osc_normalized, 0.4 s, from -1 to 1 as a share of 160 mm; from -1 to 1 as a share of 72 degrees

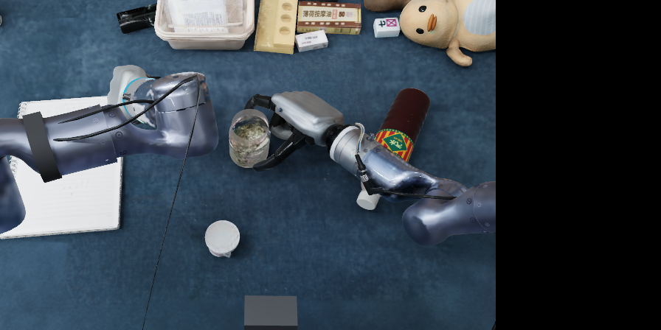R 425 16 38, -17 80 -57, 98 21 0, 89, tips 18 66 139, 23 139 151, -9 77 98, -18 85 79, -40 99 86. L 493 164 90, 59 -55 -59, 38 83 -41, 85, tips -18 73 128, -8 146 142, 9 86 83, 29 82 79, 45 94 67. Camera -1 9 716, 49 3 -87, 5 -100 -1

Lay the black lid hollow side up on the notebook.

[0.058, -0.250, 0.098, -0.001, -0.001, -0.001, -0.94, 0.000, 0.000, 0.000, 0.000, 0.000, 0.000, 0.000, 0.000, 0.000, 0.000, 0.000, 0.000, 0.000, 0.000, 0.000, -0.047, -0.104, -0.246, 0.006, -0.007, 0.030, -0.72, 0.000, 0.000, 0.000, 0.000, 0.000, 0.000, 0.000, 0.000, 0.000, 0.000, 0.000, 0.000, 0.000, 0.000, 0.000]
